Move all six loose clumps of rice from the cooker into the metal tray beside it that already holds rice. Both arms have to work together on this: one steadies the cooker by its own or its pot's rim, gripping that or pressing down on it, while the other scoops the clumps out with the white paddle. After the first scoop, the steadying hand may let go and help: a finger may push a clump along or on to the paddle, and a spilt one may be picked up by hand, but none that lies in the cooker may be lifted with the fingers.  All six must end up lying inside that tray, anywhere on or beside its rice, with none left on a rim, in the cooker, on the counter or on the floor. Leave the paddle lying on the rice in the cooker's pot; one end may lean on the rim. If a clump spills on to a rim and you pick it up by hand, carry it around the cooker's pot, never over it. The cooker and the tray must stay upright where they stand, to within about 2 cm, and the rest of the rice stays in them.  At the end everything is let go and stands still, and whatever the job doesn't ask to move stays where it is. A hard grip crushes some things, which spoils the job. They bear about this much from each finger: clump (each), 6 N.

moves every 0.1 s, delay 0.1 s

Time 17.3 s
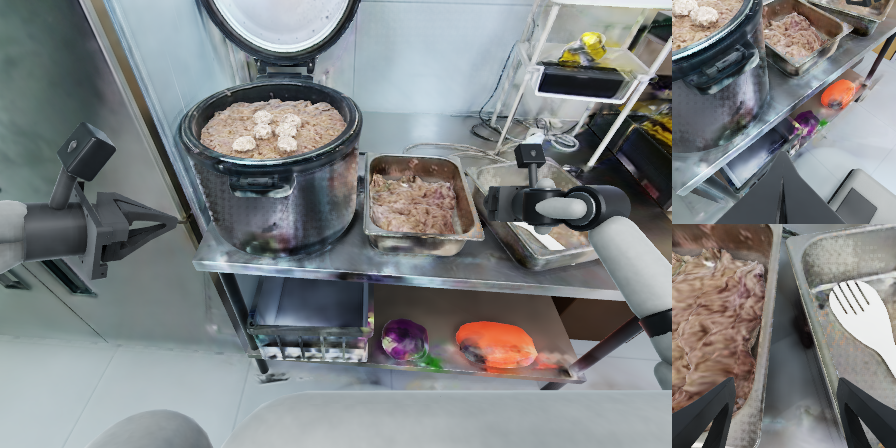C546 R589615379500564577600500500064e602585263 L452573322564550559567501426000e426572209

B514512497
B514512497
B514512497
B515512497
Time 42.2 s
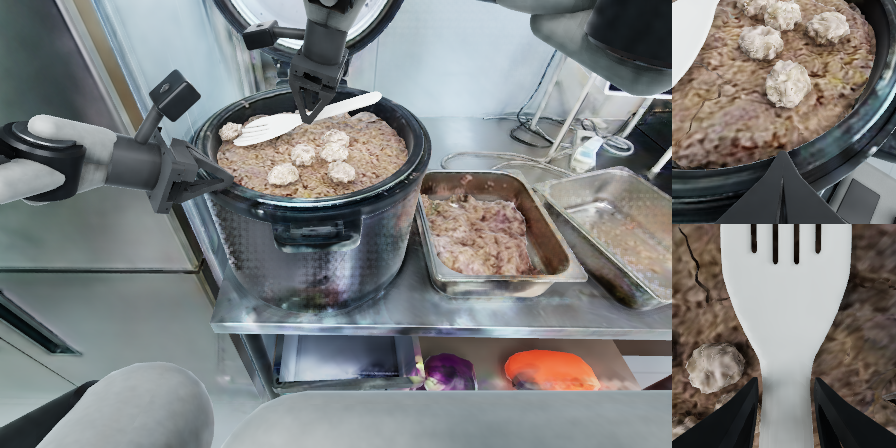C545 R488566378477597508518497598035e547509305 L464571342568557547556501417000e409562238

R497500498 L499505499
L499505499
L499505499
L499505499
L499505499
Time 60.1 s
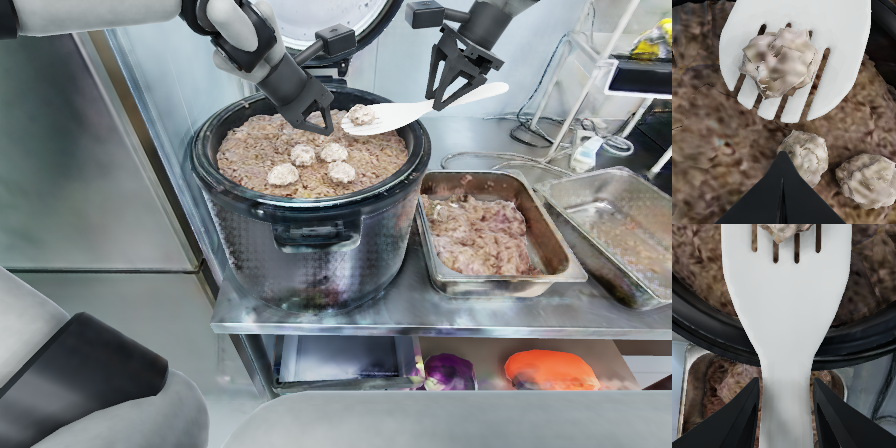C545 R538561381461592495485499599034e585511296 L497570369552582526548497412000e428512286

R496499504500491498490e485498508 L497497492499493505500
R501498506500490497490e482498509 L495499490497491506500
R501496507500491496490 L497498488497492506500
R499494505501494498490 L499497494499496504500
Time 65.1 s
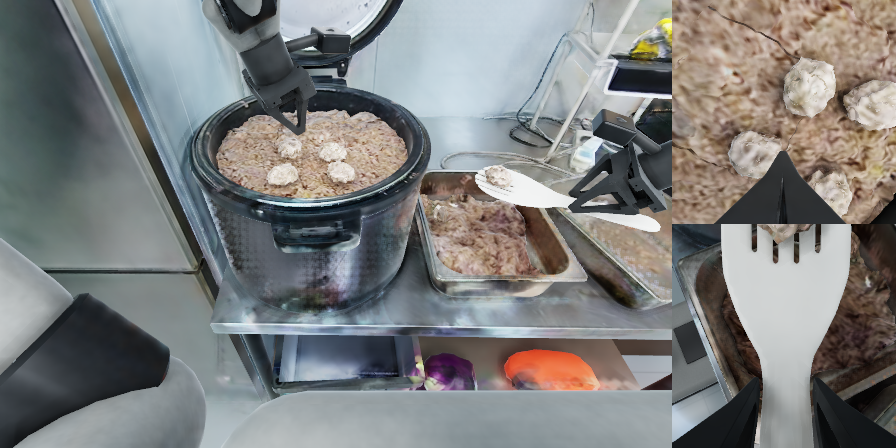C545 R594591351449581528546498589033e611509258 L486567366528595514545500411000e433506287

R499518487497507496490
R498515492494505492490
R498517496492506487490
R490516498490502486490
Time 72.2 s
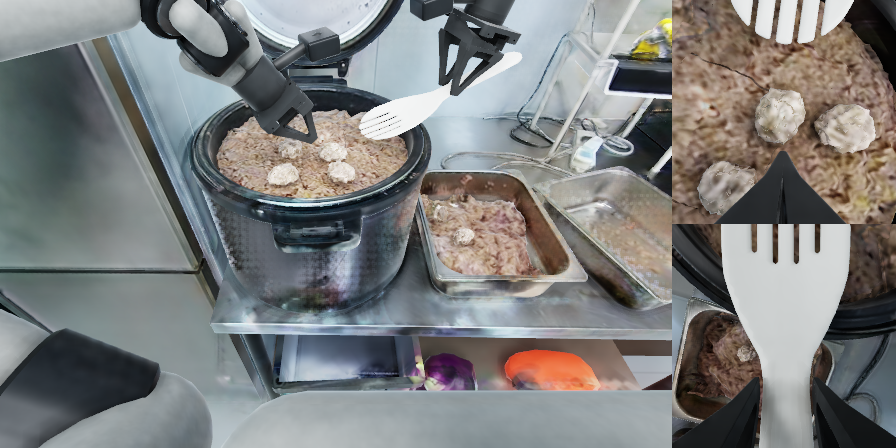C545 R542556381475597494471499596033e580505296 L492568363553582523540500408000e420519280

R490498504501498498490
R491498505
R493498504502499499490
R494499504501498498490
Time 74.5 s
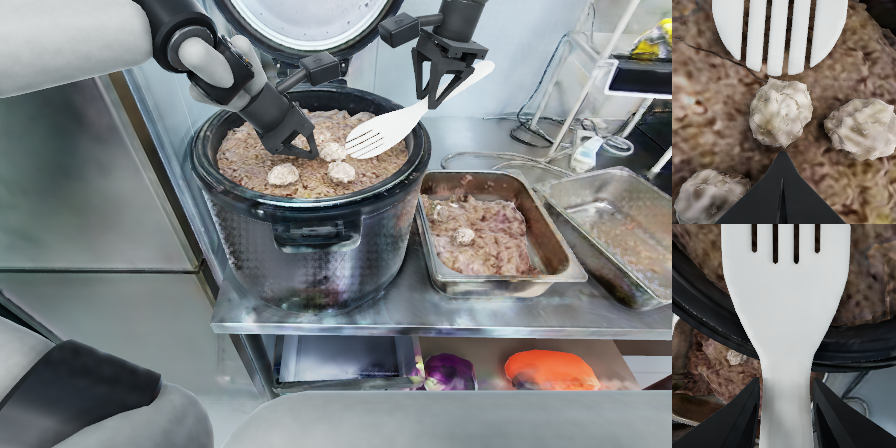C545 R535563382483598495466499594033e574505298 L492577363553581524541500409000e420522281

R495506497499501504490e500499499 L512499504502501497500
R499503499e497497499 L513496505503501496500
L513495506502501495500
R493498500 L513496506502501494500
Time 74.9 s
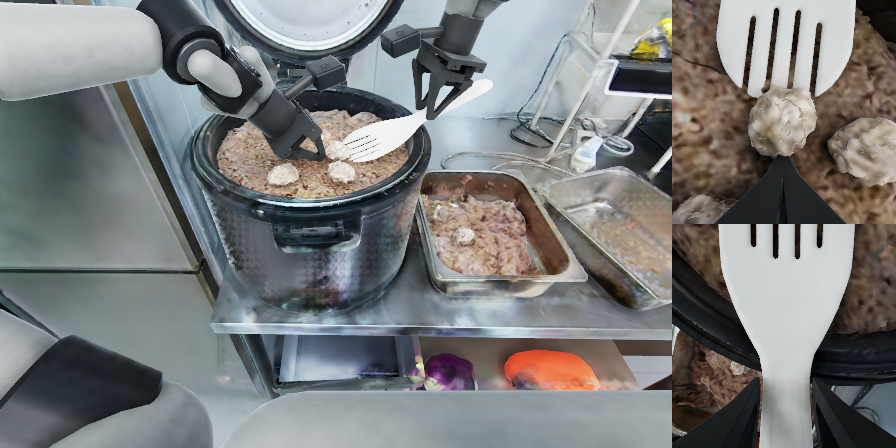C545 R536566380480598493468500595032e575505298 L495578365556578526541501409000e421521282

R492499500 L515495507503501493500
R492499500 L515496506503500493500e504494505
R495500499 L512498507501499496500e507490506
R498500499 L512498506501500499500
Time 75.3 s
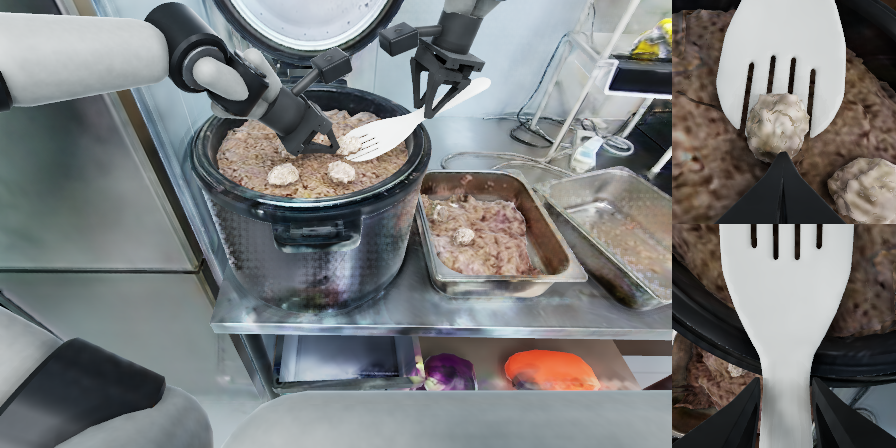C545 R535566381479598494468499595032e575505298 L500576367564571529541500409000e422521283

R498500499 L516498505
L515499505
L509501503
L505502501e505494504
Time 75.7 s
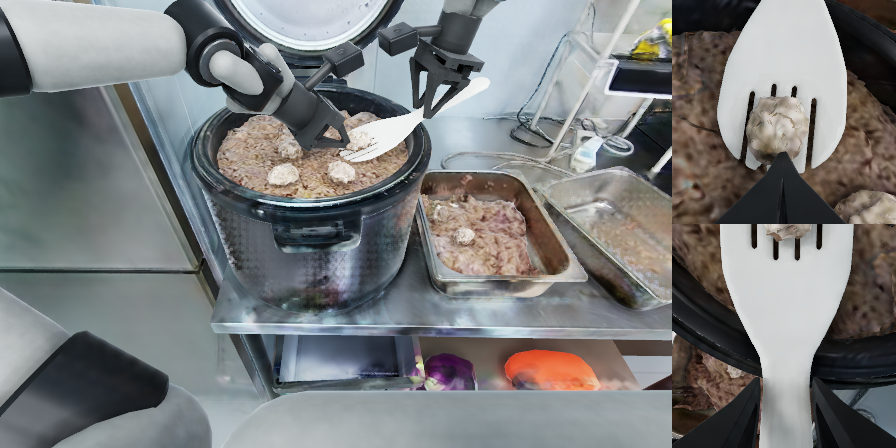C545 R534566381479598494468499595032e575505298 L505574369564571530541501409000e424519285

L495494496e498492495
L487485492
R503499498498501505490 L479482493499497501500
R507499498497503509490e508501497 L472486497498493503500
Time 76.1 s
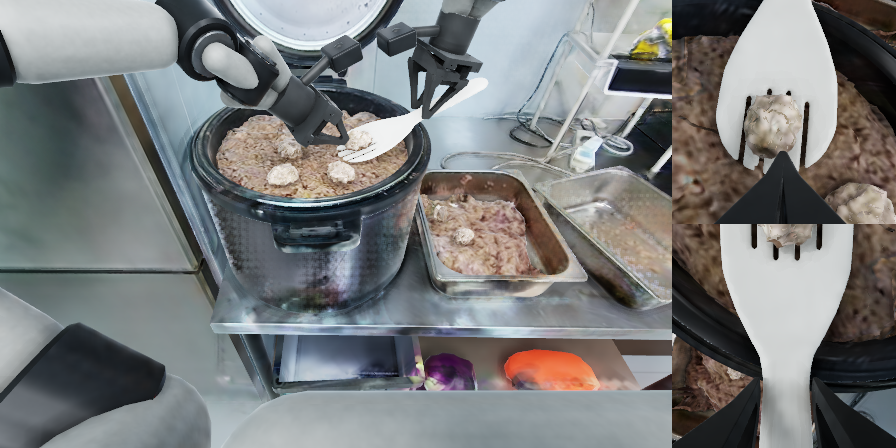C545 R533565380477597493467499594032e575505297 L503571368565570530541501409000e423517283

R511493495497509510490e514496491 L467494497496490505500
R515489492497513509490 L465497498496488506500
R501487499499509504490 L465497500497487505500
R489488508501504499490 L469498500497489505500
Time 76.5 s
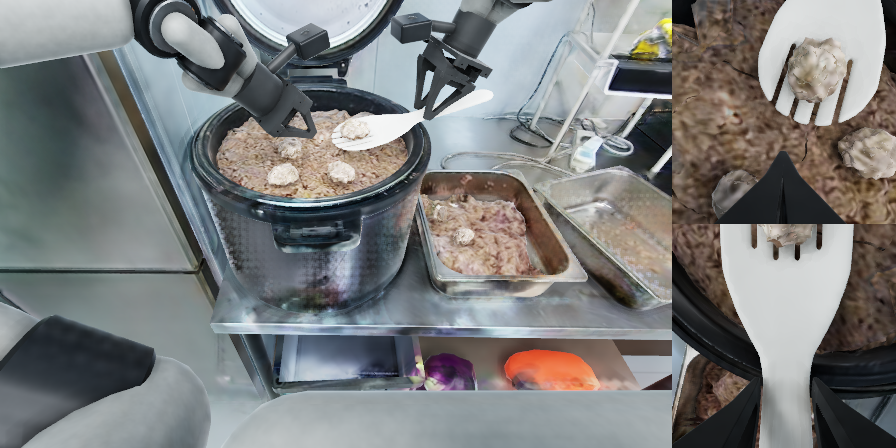C545 R534564377463593491476499597032e579505295 L490569367555576535554500416000e420516278

R481493508 L477499499497492504500
R484494507501499497490 L483499499498494503500
R492495509501501496490 L485499500498495502500
R496495508500501497490 L487500499498495502500
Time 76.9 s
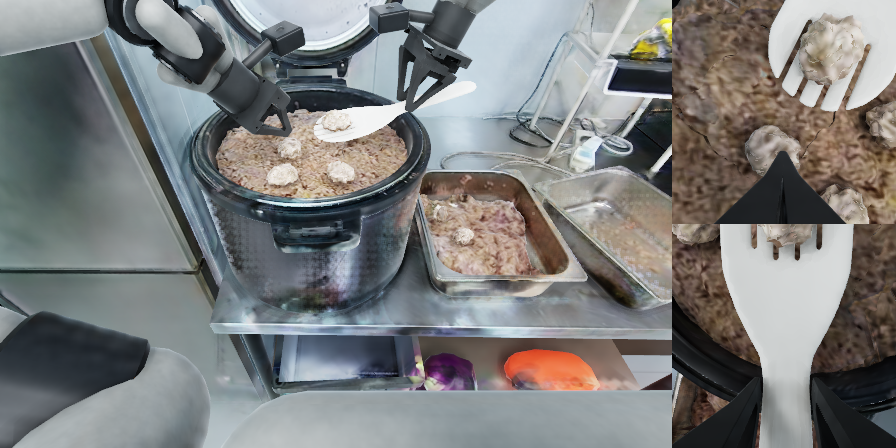C545 R526561379464593492475498597032e574504297 L481568367548579539563500422000e418516276

R497496506 L489500500498496502500
R497498504500501498490 L491499500499497501500
R498499504500501497490 L491499500499497501500
R500498505500501497490 L490499500499496502500
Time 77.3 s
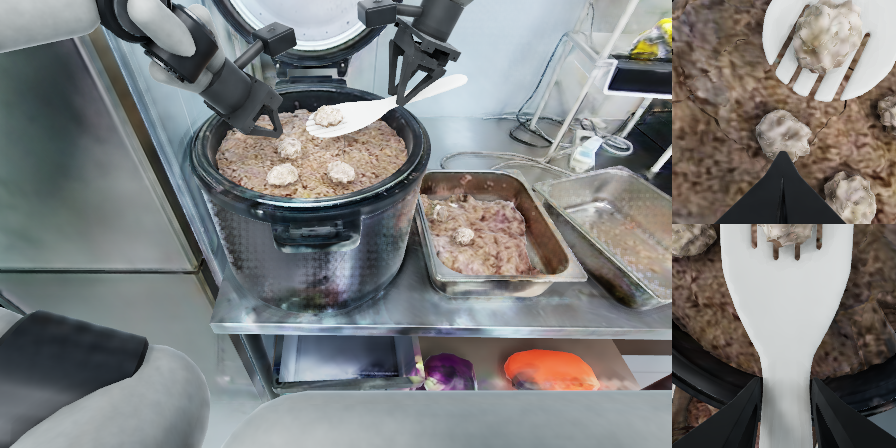C545 R523560381466594493475498597032e571505299 L478568367545580540566500425000e417516275

R499497504 L491499500498497502500
R500497504 L492499500498498501500
R503498503 L494499500
R505499502 L496499501
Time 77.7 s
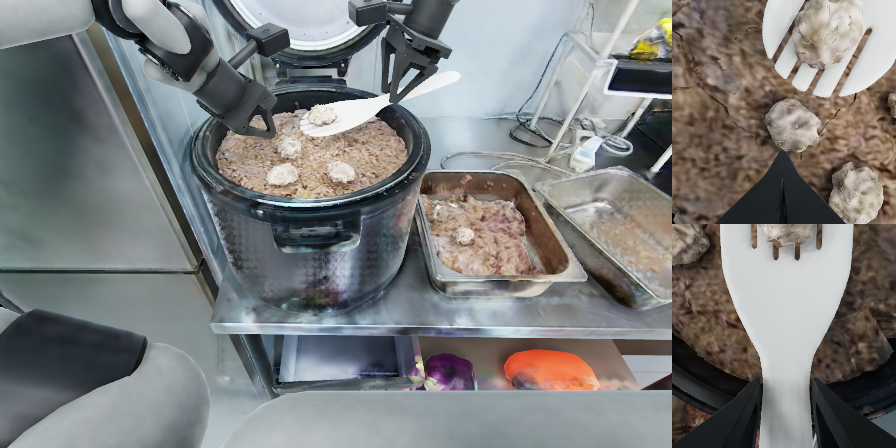C545 R520560382467594493474498596032e568505300 L475569367542582540568501427000e417516275

R507500502 L497498501
R507500502 L497498501
R507499501 L497499500
R507499501 L497499500
R505499501 L498499501
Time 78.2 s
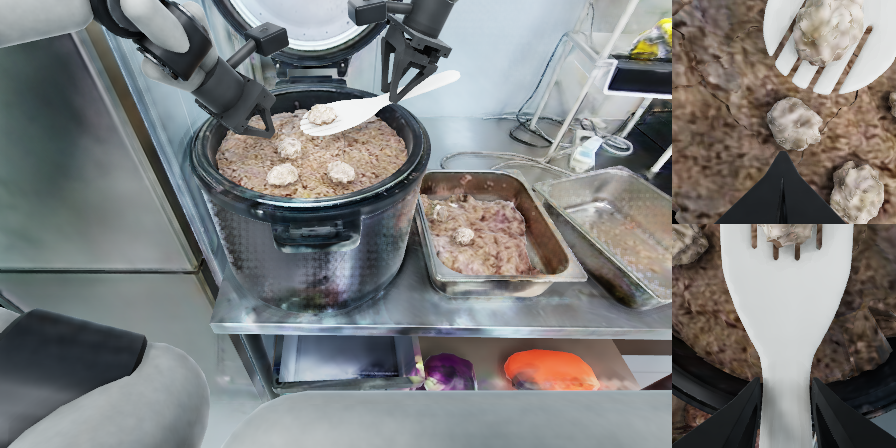C545 R520560382467594493474498597032e568505300 L475569367542582540569500427000e417516275

R504499501
R502499501
hold
hold
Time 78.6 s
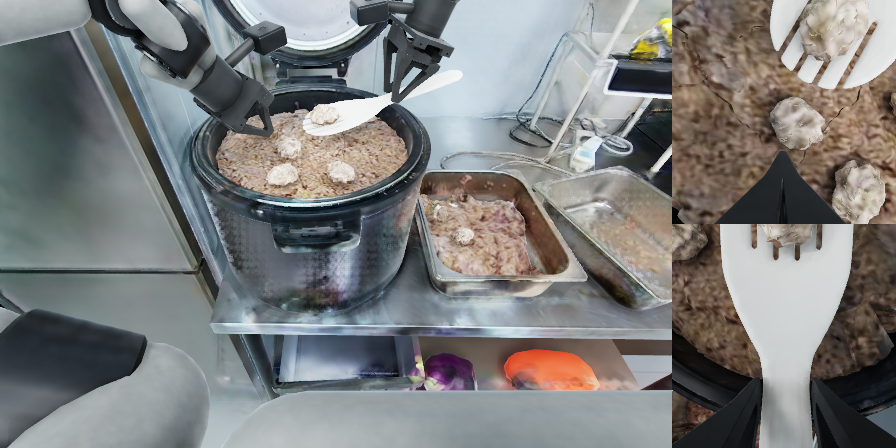C545 R521560383468594493475499597032e568505300 L474568367542582540569500428000e417516275

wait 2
R498506500502499493490 L499511499
R497512501503499486490 L498522498
R493513500503498489490 L499528498
R491510500502498495490 L501527498
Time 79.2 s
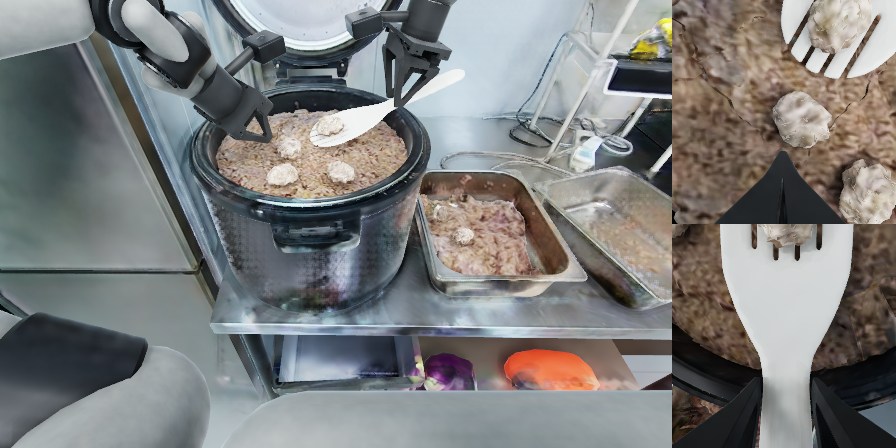C545 R522563383478597494475500597032e566504300 L474573367541582540569500428000e417518275

R499506502502500498490 L506514501
R500502502 L511505503
R499501502 L514501504
L514501505
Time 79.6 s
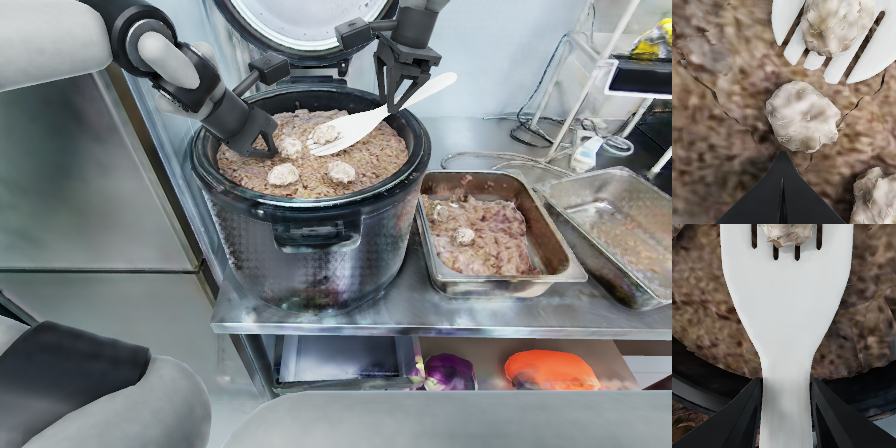C545 R520565383481598495474500597032e564505301 L475578367541582539569499428000e417519276

L512499507504500498500
L513499506505500496500
L514498505504500495500
L515497505505500495500
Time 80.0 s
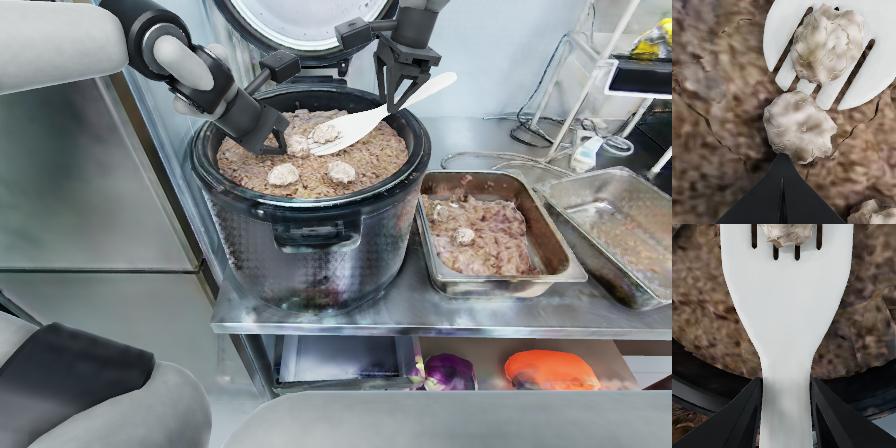C545 R520565383481598496474499597032e564505301 L479578370543580542570500428000e418519278

L516495505506501495500
L518495504505501494500
R498499499 L520497502504501494500
R497499499 L522498501504502495500
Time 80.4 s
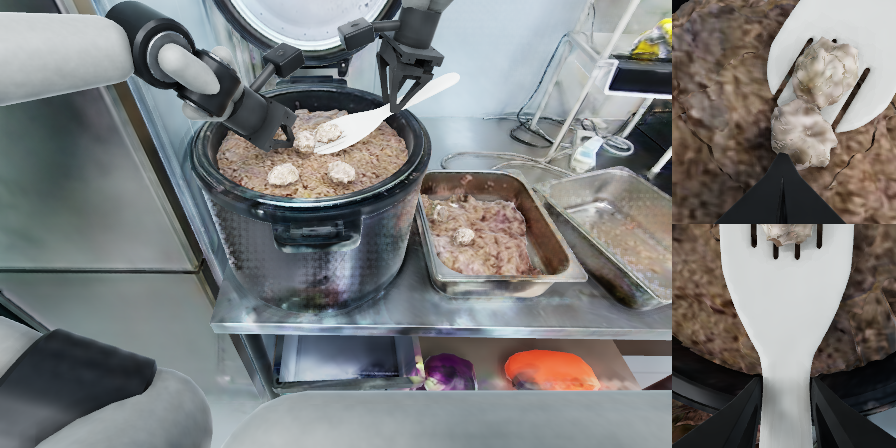C545 R522565384482598497475499597032e564505300 L483575373547573549571501429000e418521279

R497499499e495497499 L521501500502502498500
R497499499e494497499 L521502500
R495498499 L516502499
R496498499 L510503498
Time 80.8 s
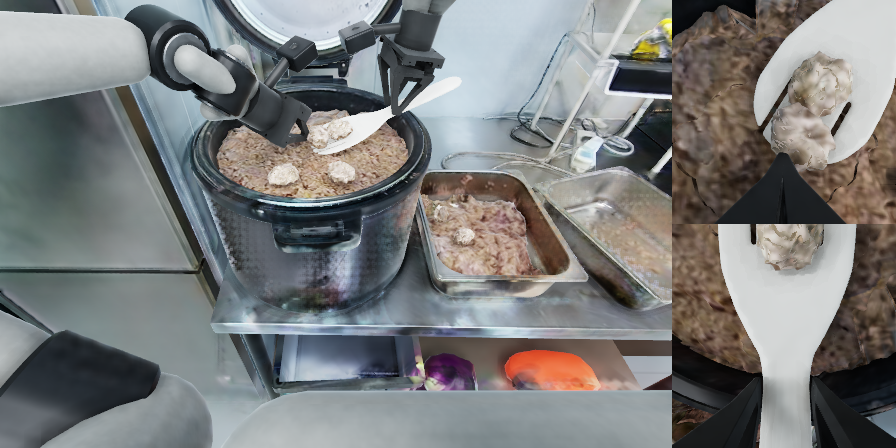C545 R522566383483598496476499597032e563504300 L488574375549570551571502429000e419520280

R496498499 L500497494
R496498499 L494489492
R500498498499501505490 L490484489498501500500
R507499500498503509490 L488480492498501502500
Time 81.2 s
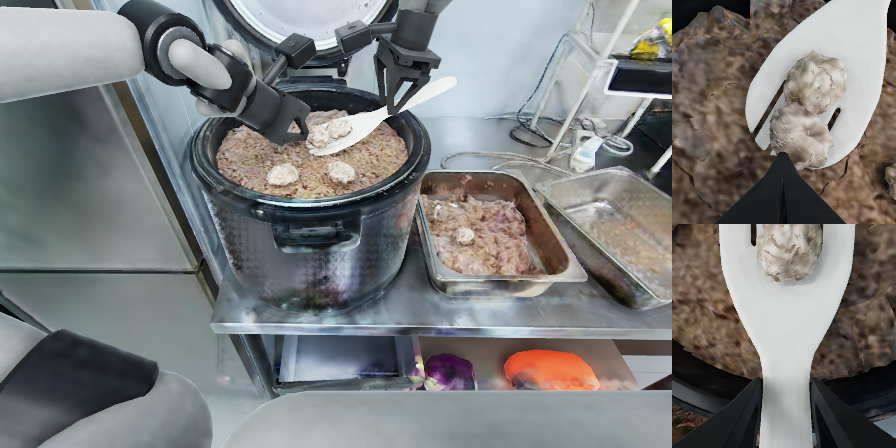C545 R520565383480598496474499597031e563504300 L487572373550571549570500429000e419520279

R512500501499503506490 L493486496
R516496498498507507490 L492486496498500503500
R513491492497510510490 L487485494496500505500
R515496493497510512490 L491484498498500503500
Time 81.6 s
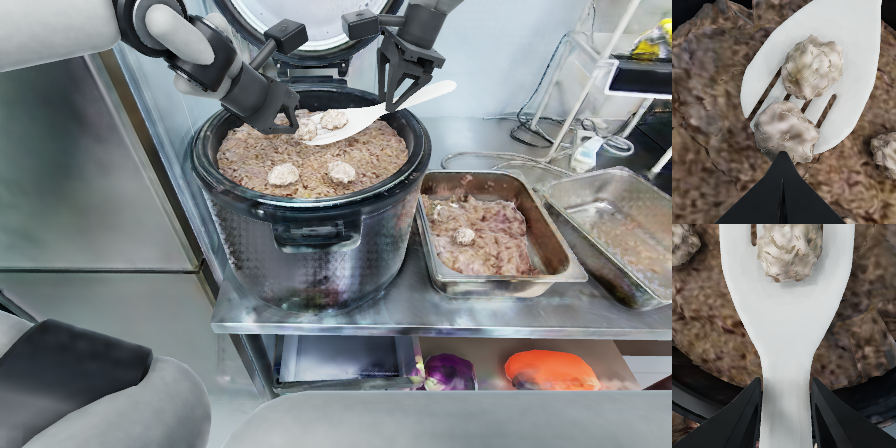C545 R519563381467594494477498597031e568504299 L483567370548575545569499428000e418518277

R518501497498509512490 L497490502
R515504498498507509490
R512508497498506509490
R510507496498506511490
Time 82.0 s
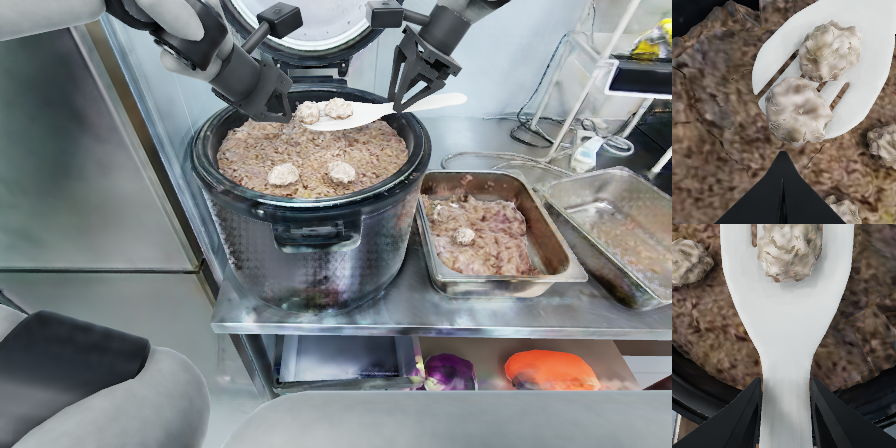C545 R522562379452588496487498599031e577504296 L482563370547576545569500428000e418515276

R510507495498505511490
R513505499499504506490 Le499505501
R510503501 Le499505500
R506501502
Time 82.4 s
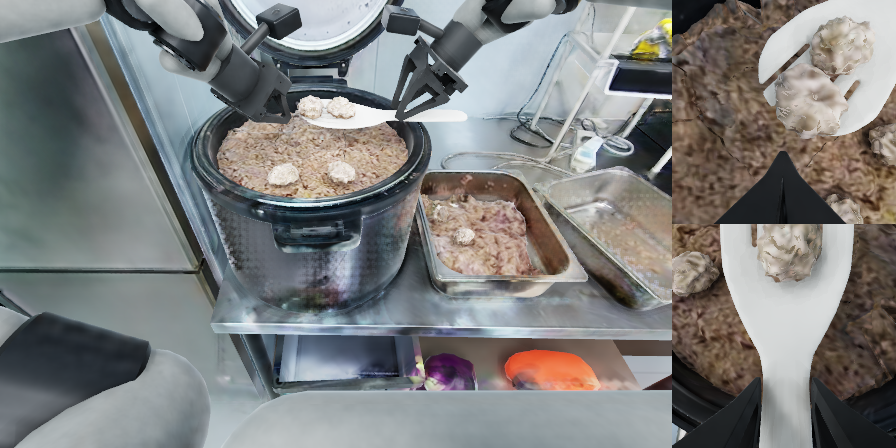C545 R523564377442581496491498600031e582507295 L482564370546577545569500428000e418516276

R504500501
R505501501 L501498500
R505501501
R505501501
R503501501
R503501500
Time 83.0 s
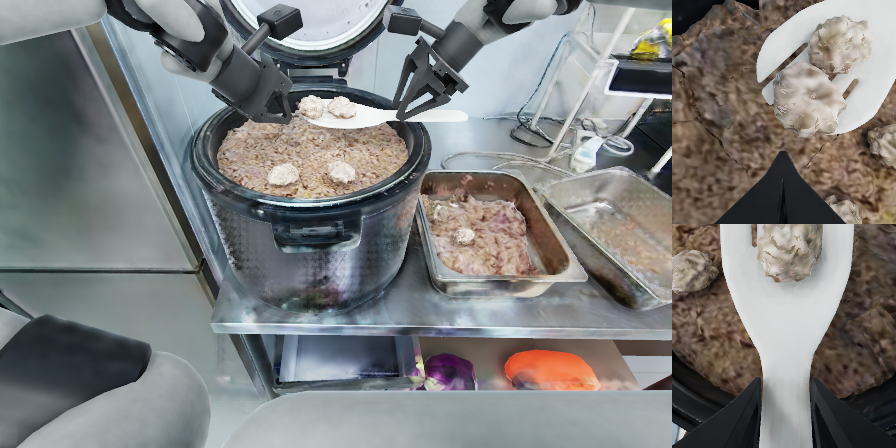C545 R523564377442581496491498600031e583507295 L482564370547576544569500428000e418517276

R502500500
R502500501
hold
hold
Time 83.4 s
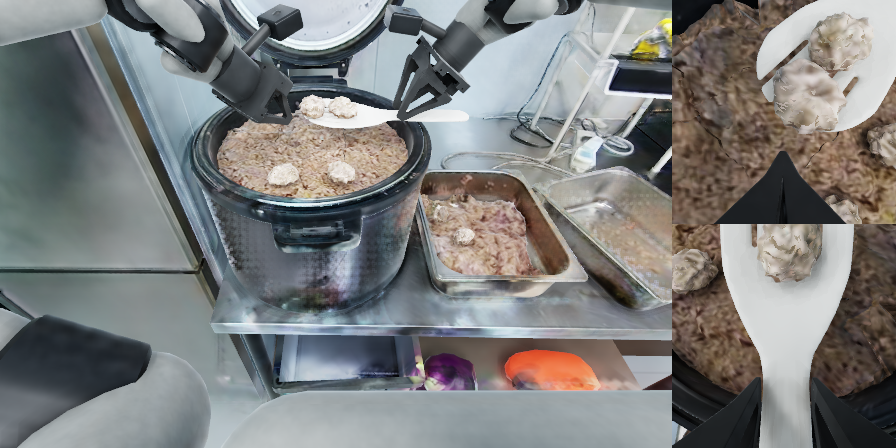C545 R524564377442581497492498600031e583507294 L482564370547577544569500428000e419516277

R509498496493503498490 L511502492497504505519
R518496492487506497490 L523505484493509510519
R529496492488507498490 L531505479492512513534
R534496494493506499490 L532502480492512514522
R526499496496505499490 L519502488495507508511
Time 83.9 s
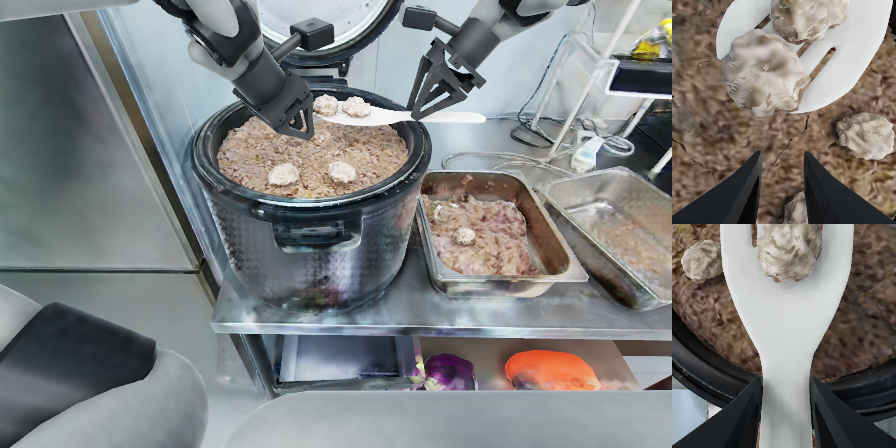C545 R531563375443582490498510599031e583506294 L490567364540586532561502420031e424510280

R528500498498504500490 L517503489496507507520
R531498497499503501490 L520504485494508509520
R527499496 L518504487494508509511
R530501496498503500490 L515504491496506506512e514497510
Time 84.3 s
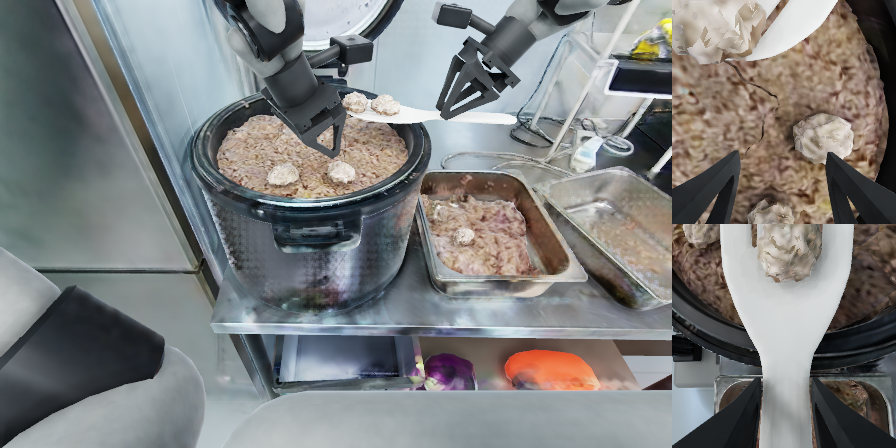C545 R542563375443582493503511599031e587505290 L497569358533592521552501414055e432504285

R533501495499504500490 L512509492497504506511e510503511
R528502496499503500490 L510511492497504504506
R531501496499503500490 L504516494497502503500
R532501495499502500490 L501518497
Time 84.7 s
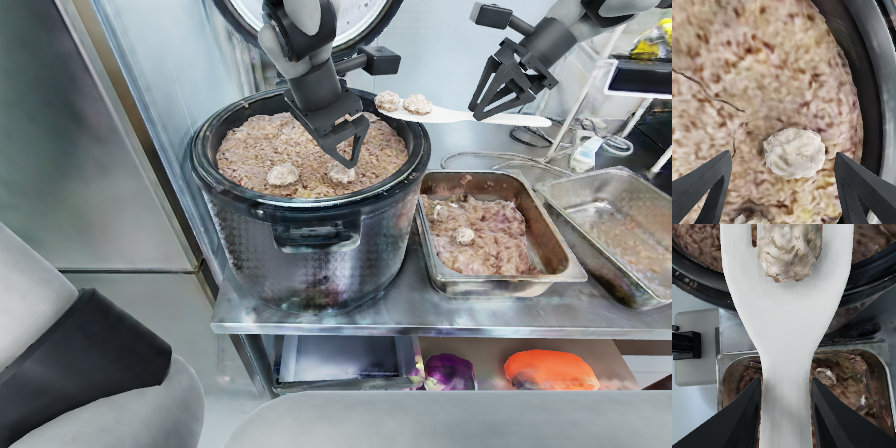C545 R554563374442581496508511599031e592505287 L502571355528595516546502411065e437503288

R528501496 L502517497
R534502496498504500490e512505493 L501512500e497513506
R535502496498504500490e513506493 L500509504e497513506
R529502496499503500490 L497507505
